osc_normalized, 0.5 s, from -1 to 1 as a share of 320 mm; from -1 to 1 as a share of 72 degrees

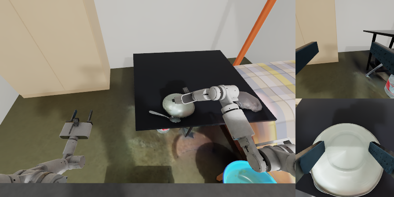R 652 -205 832, 59 22 -77, 35 -94 -1, 82. L 610 423 745, 100 0 1, 0 -100 -1, 94. Base. Camera 62 -1 1496, 66 0 -75, 0 -100 0

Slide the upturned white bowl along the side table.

[-0.042, -0.083, 0.000, 0.000, 0.000, 0.000, 0.14, 0.000, 0.000, 0.000, 0.000, 0.000, 0.000, -1.00, 0.000, 0.000, 0.000]
